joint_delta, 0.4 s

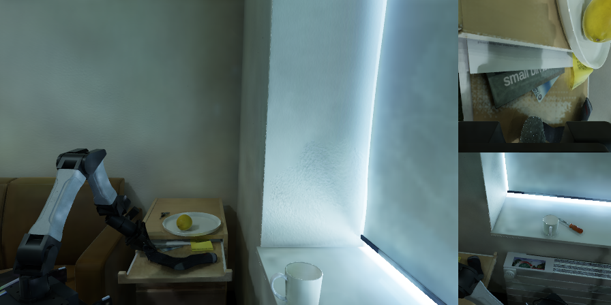R joints 28 133 72 0 39 -27, 440 94 32, 64 -38 -67, 43 -55 72, 18. Camera -311 -813 568, 81 58 -14, 58 -81 1

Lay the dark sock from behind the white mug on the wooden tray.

R497493500491494501517
